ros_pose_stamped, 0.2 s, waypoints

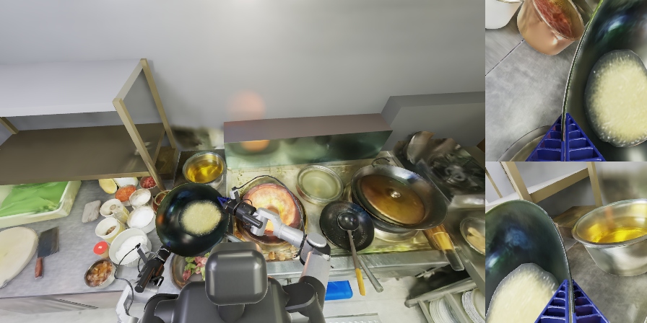R 564 72 240, 66 74 -13, 69 -66 -29, 5. L 361 336 156, 89 -6 -45, 29 -68 67, 3. Camera -92 -43 1227, 68 -2 -73, -6 -100 -2
right_pose: {position: {x: 0.5643, y: 0.0721, z: 0.2398}, orientation: {x: -0.724, y: -0.202, z: -0.555, w: 0.357}}
right_gripper: {position: 0.0049}
left_pose: {position: {x: 0.3612, y: 0.3361, z: 0.1561}, orientation: {x: 0.787, y: 0.325, z: 0.470, w: 0.231}}
left_gripper: {position: 0.0033}

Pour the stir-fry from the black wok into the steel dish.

right_pose: {position: {x: 0.5663, y: -0.0683, z: 0.2298}, orientation: {x: -0.780, y: -0.100, z: -0.539, w: 0.302}}
right_gripper: {position: 0.0000}
left_pose: {position: {x: 0.4154, y: 0.2328, z: 0.1761}, orientation: {x: 0.844, y: 0.255, z: 0.390, w: 0.265}}
left_gripper: {position: 0.0000}
